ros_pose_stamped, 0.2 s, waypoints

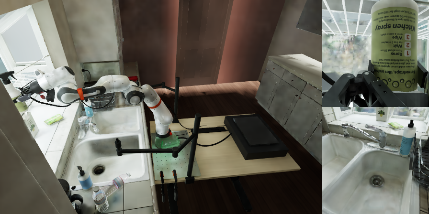R 858 203 512, 91 21 -34, -23 97 0, 59. Camera 128 1158 1090, -8 -80 -59, -99 10 0
pose: {position: {x: 0.8581, y: 0.2030, z: 0.5123}, orientation: {x: -0.094, y: 0.815, z: 0.066, w: 0.569}}
gripper: {position: 0.0594}

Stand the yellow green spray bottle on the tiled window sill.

pose: {position: {x: 0.8293, y: 0.2160, z: 0.5323}, orientation: {x: -0.095, y: 0.815, z: 0.065, w: 0.568}}
gripper: {position: 0.0444}
